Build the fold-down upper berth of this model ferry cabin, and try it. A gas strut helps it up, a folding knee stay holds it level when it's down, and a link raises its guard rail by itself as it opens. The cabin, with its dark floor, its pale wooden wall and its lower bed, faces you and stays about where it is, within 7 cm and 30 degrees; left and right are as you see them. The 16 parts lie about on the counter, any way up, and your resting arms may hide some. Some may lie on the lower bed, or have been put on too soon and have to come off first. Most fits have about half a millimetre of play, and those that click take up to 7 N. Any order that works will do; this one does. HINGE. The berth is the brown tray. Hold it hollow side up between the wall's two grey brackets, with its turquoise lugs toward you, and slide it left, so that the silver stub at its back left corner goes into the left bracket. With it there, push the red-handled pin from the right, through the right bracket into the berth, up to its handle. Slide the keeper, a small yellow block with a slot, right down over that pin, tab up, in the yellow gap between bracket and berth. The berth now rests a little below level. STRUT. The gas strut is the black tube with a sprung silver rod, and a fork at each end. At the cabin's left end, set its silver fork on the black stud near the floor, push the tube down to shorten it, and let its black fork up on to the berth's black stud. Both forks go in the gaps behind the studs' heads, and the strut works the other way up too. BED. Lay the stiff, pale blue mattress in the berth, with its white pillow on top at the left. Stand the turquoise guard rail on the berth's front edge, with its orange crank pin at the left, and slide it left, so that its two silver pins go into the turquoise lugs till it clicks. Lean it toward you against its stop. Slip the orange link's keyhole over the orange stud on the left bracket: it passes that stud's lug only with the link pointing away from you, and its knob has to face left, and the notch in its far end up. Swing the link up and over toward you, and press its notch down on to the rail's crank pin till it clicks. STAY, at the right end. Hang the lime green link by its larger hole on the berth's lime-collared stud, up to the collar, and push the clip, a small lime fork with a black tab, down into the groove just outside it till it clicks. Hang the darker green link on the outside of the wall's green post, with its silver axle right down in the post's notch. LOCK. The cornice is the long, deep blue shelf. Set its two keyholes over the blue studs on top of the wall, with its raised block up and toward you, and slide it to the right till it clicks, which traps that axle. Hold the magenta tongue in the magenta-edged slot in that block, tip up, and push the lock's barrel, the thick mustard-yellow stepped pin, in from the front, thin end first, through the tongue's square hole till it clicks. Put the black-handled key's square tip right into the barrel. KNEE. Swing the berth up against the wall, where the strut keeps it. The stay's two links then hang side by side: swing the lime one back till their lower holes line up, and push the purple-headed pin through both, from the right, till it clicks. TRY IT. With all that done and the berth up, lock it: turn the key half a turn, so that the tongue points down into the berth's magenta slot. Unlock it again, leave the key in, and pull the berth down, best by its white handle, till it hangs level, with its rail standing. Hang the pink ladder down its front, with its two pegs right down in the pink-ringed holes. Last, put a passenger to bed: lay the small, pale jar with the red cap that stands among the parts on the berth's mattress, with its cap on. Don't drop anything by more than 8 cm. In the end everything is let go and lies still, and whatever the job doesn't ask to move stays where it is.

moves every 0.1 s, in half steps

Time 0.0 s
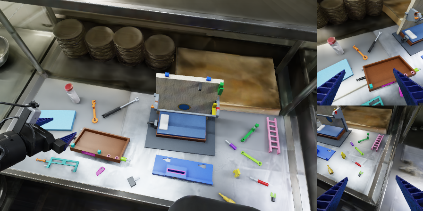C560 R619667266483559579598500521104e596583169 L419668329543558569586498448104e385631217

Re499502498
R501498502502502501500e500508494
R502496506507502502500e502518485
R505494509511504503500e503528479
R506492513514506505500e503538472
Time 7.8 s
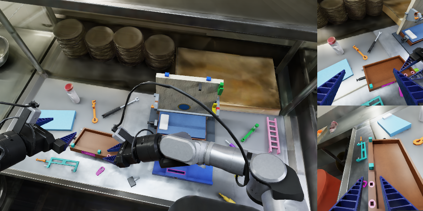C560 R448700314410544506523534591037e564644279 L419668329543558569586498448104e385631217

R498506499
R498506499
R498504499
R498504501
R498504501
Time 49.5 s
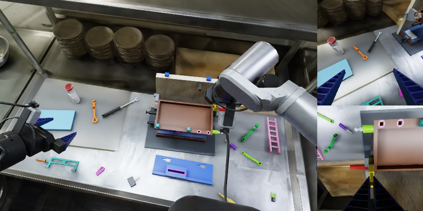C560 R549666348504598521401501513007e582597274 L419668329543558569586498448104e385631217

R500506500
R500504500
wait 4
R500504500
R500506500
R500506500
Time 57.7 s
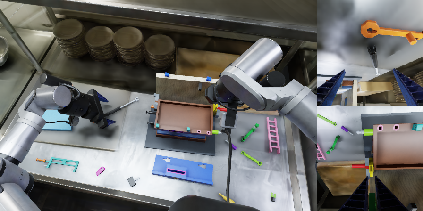C560 R549663346503598520401501513016e583597273 L448706363544586526458494591104e403640279

L487496512488480503500e510486516
L489494511490484503500e509488512
L490496509492488502500e507490512
L494496508494490502500e506492509
L497498503496494501500e503496505
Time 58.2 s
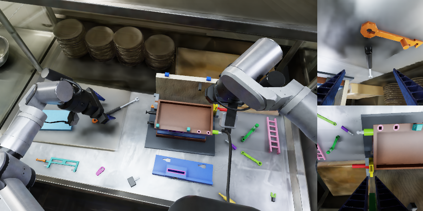C560 R549663346503598520401501513016e583597273 L446705365540588525448499585104e404637282

Le501498502
hold
hold
hold
hold
hold
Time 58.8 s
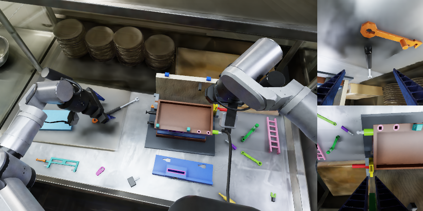C560 R549663346503598520401501513016e583597273 L445705365539589525448499585104e405637282

hold
L502510501500500500460
L505518503499500498460
L507524502499502498460
L505524503500500500465
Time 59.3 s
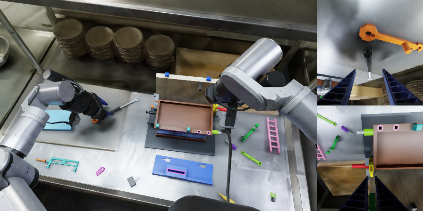C560 R549663346503598520401501513016e583597273 L446708365540588524448500585059e406638283

L505516503500500500477
L504512501500500500491
L502512501
L504512501
L502514499
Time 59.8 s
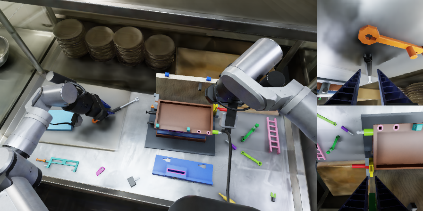C560 R549663346503598520401501513016e583597273 L447711366540588525447500585037e407640283

L502512499
L502512499
L502512501
L502510499
L500506500500500500463
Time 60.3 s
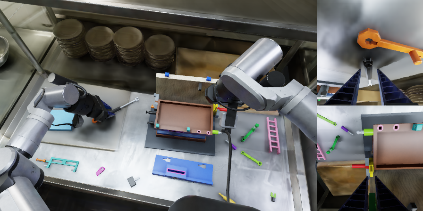C560 R549663346503598520401501513016e583597273 L447713366540588525447500585030e408641284

L500502500500500500463
L502502499500502500478
L502502499500502500487
L502502499500500500487
L502502499500500500487
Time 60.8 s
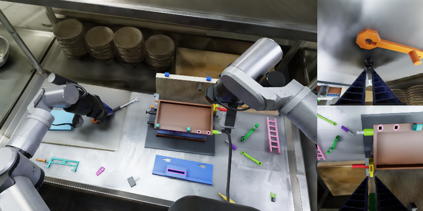C560 R549663346503598520401501513016e583597273 L447713366540588525447500585014e408641284

hold
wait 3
L498494509507504504490e498496501
L495472535525514516490e494482500
L495438566545526529490e487462499
L511396586564540539490e483446498
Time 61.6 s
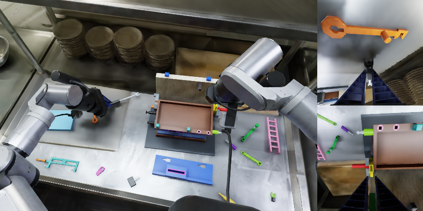C560 R549663346503598520401501513016e583597273 L446706376530586541462472588014e406637283

L534370582575550542490e480438493
L562358560579556539490e477436485
L581362530574558536490e479438483
L587380502562554529490e483446482
L578406483547544521490e485458483
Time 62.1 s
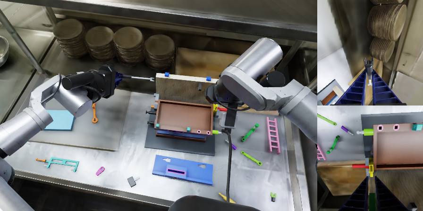C560 R549663346503598520401501513016e583597273 L463674386535558573517419556014e401623280

L551444480528528513490e491474488
L520478489510512506490e497490495
L501492498
L497492503
L497494503
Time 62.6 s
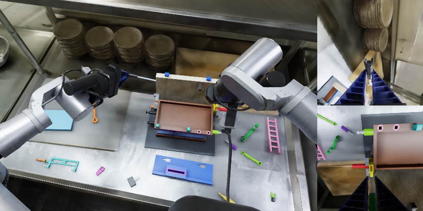C560 R549663346503598520401501513016e583597273 L468669384540554574525416547014e400620279

L497494503
L497494503
L496494501
L498496501
hold
hold
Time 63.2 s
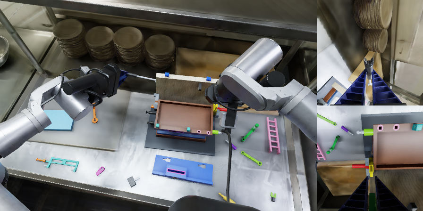C560 R549663346503598520401501513016e583597273 L467669384540554575525416547014e400620279

hold
L501496502504502501490e499500498
L498484507512506507490e497496497
L494472510525514516490e494492491
L493456512537520523490e491488488
L498446507546526531490e490486484
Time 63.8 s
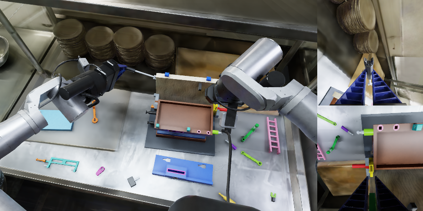C560 R549663346503598520401501513016e583597273 L466661387542541581541412524014e399618277

L503440497553534537490e487482481
L512436484559540542490e486480477
L516440469563544549490e485478475
L528448449564548553490e486476473
L533464429564552555490e486476471
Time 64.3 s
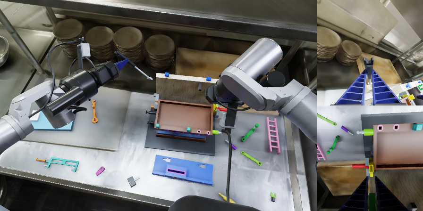C560 R549663346503598520401501513016e583597273 L471644379563517576570445455013e395613271

L536482412562556554490e486478471
L532502396560558554490e488478470
L527518383556560553490e487478468
L518536375551560551490e490478470
L506548374545558546490e492480471
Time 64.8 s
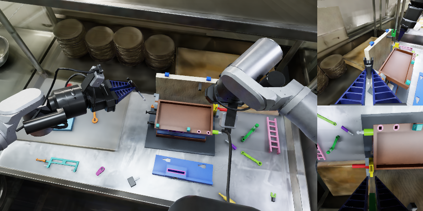C560 R549663346503598520401501513016e583597273 L479647350588522543540514410013e392607263

L494554377538556540490e493482473
L486552386530552533490e493484475
L479548400522544529490e496486478
L478542417519536524490e497488480
L482530439512528515490e498492486
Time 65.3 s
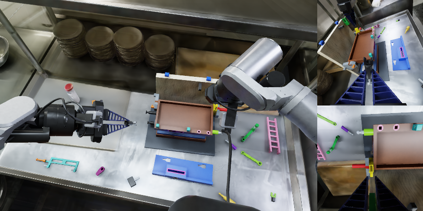C560 R549663346503598520401501513016e583597273 L475658326591539514496542409013e391603257

L488520462505516509490e498496492
L494510485501504504490e499498496
L498504494
hold
hold
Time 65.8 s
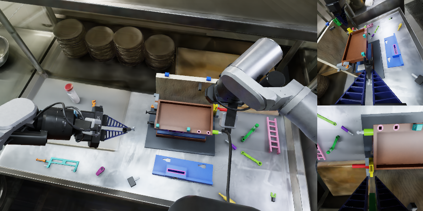C560 R549663346503598520401501513016e583597273 L474661321590542509489543410013e391604257

hold
L506508509e501508512
L524528529e506526538
L544550550e516546566
L559560559e525556578
L561556552e529554571
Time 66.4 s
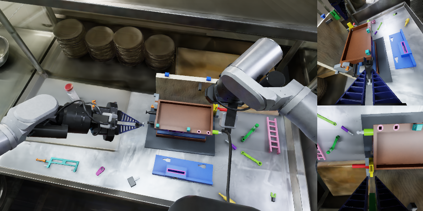C560 R549663346503598520401501513016e583597273 L484671331590542509489543411013e394611268

L544540534e523536548
L519516516e511516520
L502504506
hold
hold
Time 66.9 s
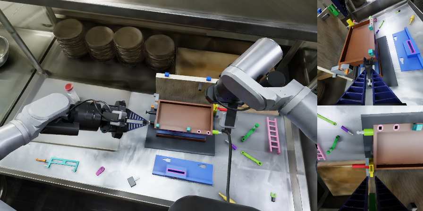C560 R549663346503598520401501513016e583597273 L488674334590542509489543411013e396615273

hold
L499504502
L497506505
L497504503
hold
hold
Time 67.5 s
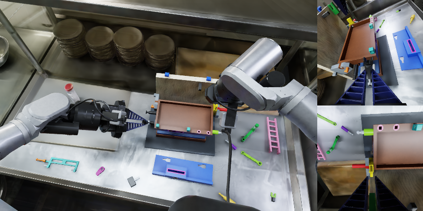C560 R549663346503598520401501513016e583597273 L487675334590542509489543410013e396616273

hold
L501502498
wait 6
L500502500
L501504502
L501506504
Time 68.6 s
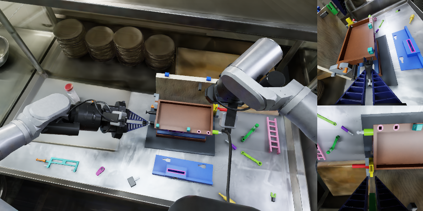C560 R549663346503598520401501513016e583597273 L487675334590542509488543411013e396616273

L500508506
L499508504
L499508504
L499508504
L501508504
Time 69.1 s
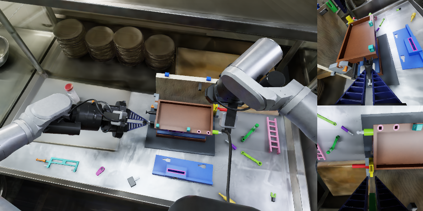C560 R549663346503598520401501513016e583597273 L487677335590542509489543411013e397617275

L501508502
L499508502
L500514506
L500518508
L500520508
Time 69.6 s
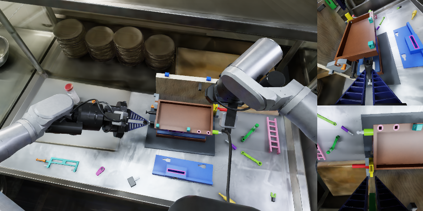C560 R549663346503598520401501513016e583597273 L488680337590542509489543411014e398619276

L500520508
L501522510
L501522510
L500520508
L500520508
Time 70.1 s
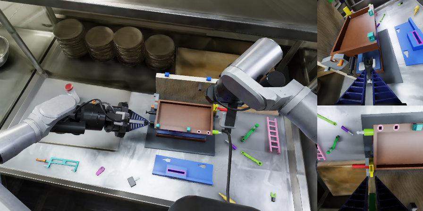C560 R549663346503598520401501513016e583597273 L488685339590542509489543411014e400622278

L501520510496500501490
L501520512492500500490
L501518510492500500490
L501518510492500502490
L501520510492502502490
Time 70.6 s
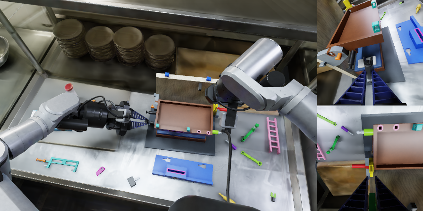C560 R549663346503598520401501513016e583597273 L488689342590543507489538408014e403626282

L501520510492502502490
L501518510492500502490
L500516508492500502490
L500514506494500502490
L501508502
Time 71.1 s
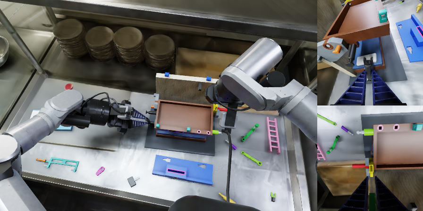C560 R549663346503598520401501513016e583597273 L489692344590544504488533406014e406629285

L501508502496500501490
L499510504
L500512506496500501490
L502510506
L501506504
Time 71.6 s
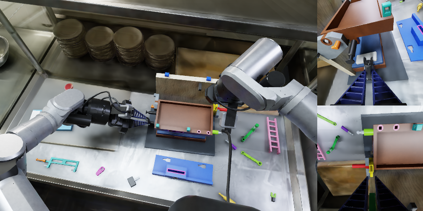C560 R549663346503598520401501513016e583597273 L489694345590544503488531406014e408630287

hold
hold
hold
L501500502492500502490
L502500506484500502490
L500500506484502502490
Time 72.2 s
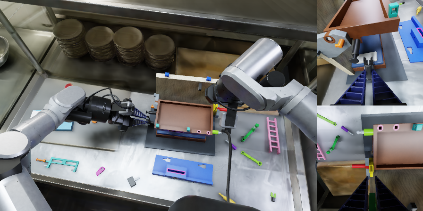C560 R549663346503598520401501513016e583597273 L489694346589545500488524404014e411630289

L500500508484500502490
L500500508484500502490
L502500506484500502490
L502500506484500502490
L500500508486500502490
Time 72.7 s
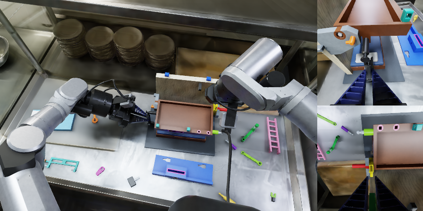C560 R549663346503598520401501513016e583597273 L489694348588546494488510401014e417632293

L499502504492500502490
L501500502
hold
hold
hold
L498502501
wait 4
L500498500
L500494500
L498492501
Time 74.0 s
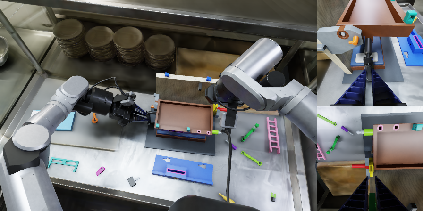C560 R549663346503598520401501513016e583597273 L489693348588547492487507401014e419633294

L500492500
L500492500
L500492500
L500490500
L500490500
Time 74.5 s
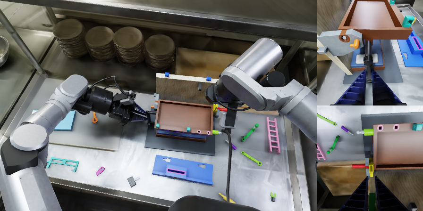C560 R549663346503598520401501513016e583597273 L489692348588547492487507401014e419632294

L500492500
L500492500
L500492500
L500494500
L500496500
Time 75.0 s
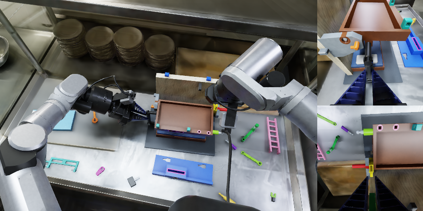C560 R549663346503598520401501513016e583597273 L489691348588547492487507401014e418631294

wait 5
L500500500500500500514
L500500500500500500512
L500500500500500500509
hold
hold
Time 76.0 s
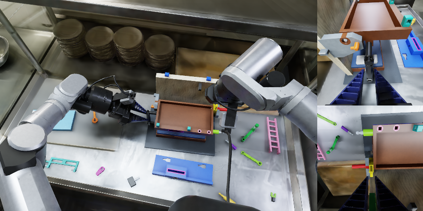C560 R549663346503598520401501513016e583597273 L489691348588547492487507401024e418631293

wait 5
L494500502502502499500e500502500
L480500501510504499500e490504494
L459502501521506501500e475504484
L435502499530510502500e462502475
L419500499536514505500e457500470
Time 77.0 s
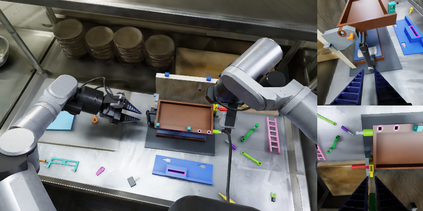C560 R549663346503598520401501513016e583597273 L479690348587549495480524405024e413631290

L404498497543516507500e451498463
L393494495548516510500e447492456
L384492494550520516500e448486454
L380488491551522521500e452482453
L380484491550524524500e456478452
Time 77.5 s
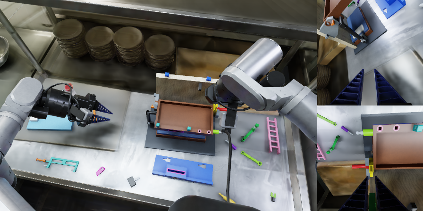C560 R549663346503598520401501513016e583597273 L453689347580560503461556427024e401628280

L385480487545524527500e463474454
L393478487541524528500e468472459
L406476488536524528500e474472464
L422478488528520526500e482476470
L444482490520516520500e488482478
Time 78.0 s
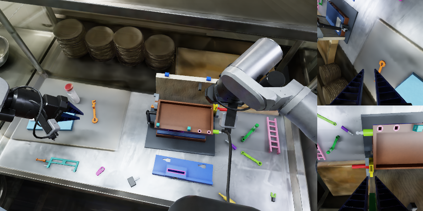C560 R549663346503598520401501513016e583597273 L425683345563576512432563463024e393621270

L467490494511510511500e493488489
L486498495503504505500e499496496
L497502497
hold
hold
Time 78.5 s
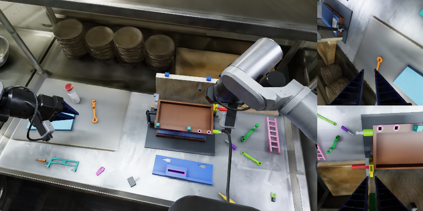C560 R549663346503598520401501513016e583597273 L422682344561578513428561467024e392620268

hold
L486512504503500505500e499504498
L451536517515502519500e496508493
L405562532528504536500e491514484
L363576537536508550500e487518476
L339572535539514560500e486518473
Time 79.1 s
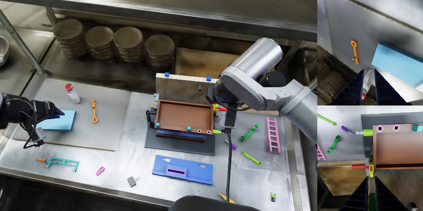C560 R549663346503598520401501513016e583597273 L399694351536588530410542484024e390622264

L329556525536518565500e486516471
L340536514529520563500e485512469
L371518505522518552500e489508474
L421508500513510532500e493506481
L472504497503504512500e498504492
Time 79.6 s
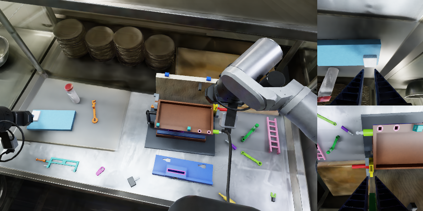C560 R549663346503598520401501513016e583597273 L367701354501589546400500502024e388625258

hold
hold
hold
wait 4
L499510504500500500530
L498520509502500499530
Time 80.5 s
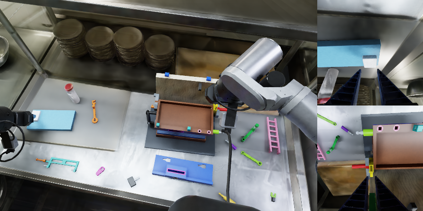C560 R549663346503598520401501513016e583597273 L367702355502588547400500503043e388626259

L498524509500500500518
L496520507
L497512505
L499512502
L499512502
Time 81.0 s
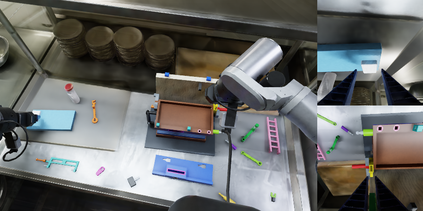C560 R549663346503598520401501513016e583597273 L367706357501588547400500503054e389630261

L498512501
L498512501
L498510501
L499508502
L497508503
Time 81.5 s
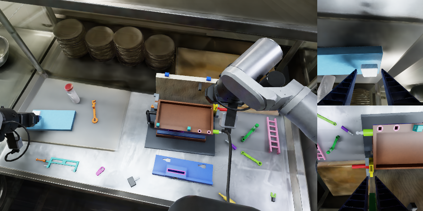C560 R549663346503598520401501513016e583597273 L367708357501588547400500503054e390632262

L498508501
L498506499500498500460
L498504499500498500460
L499504498500500500460
L499504498500500500467
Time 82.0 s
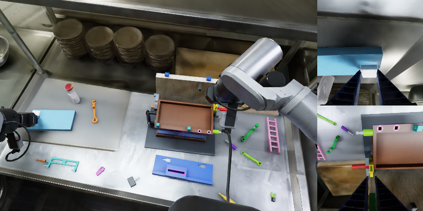C560 R549663346503598520401501513016e584597273 L367709357501588547400500503034e390633262

L499504498500500500467
L499504498500500500467
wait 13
R536498497e520490489
R603498489e560476461
R622500484e568476453
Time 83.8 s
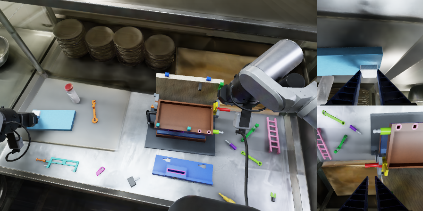C560 R561662345503598520401500513016e589595269 L367709358501588547400500503034e390633262

R565502489e535488474
R509502494
R496498499
hold
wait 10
L496456501e498476501
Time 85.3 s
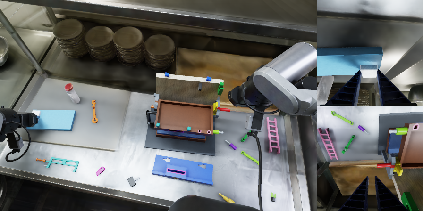C560 R566662343503598520401501513016e593594266 L367709357501588547400500503034e390631262

L491352506e495422497
L494260510e498378492
L507284511506500500490e504394491
L511404501e503452495
L504480501
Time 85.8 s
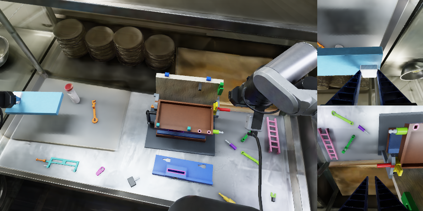C560 R566662343503598520401501513016e593594266 L367673357501589547400500503034e389614260

L501494502
L501492504
L501494502
L501494502
L501494502
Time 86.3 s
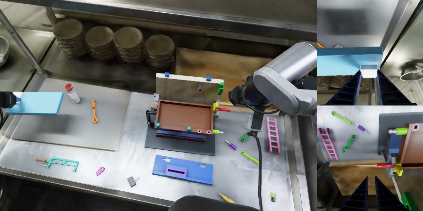C560 R566662343503598520401501513016e593594266 L367673357502588547400500503034e389614260

L501494502
L501496502
hold
hold
hold
L504500501e501500502
